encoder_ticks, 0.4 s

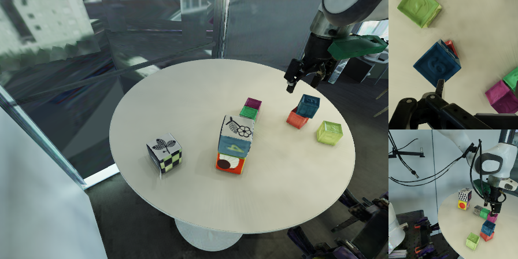R joints 0 12 -13 -122 5 132 0, 552 -121 159, -2 2 -100, 25 97 2, 87. Camera 316 435 504, 58 -37 -72, -55 -84 -1
2043,2181,1899,657,2103,3552,2049,87

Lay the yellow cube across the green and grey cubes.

1961,2055,1881,454,2048,3649,1504,87
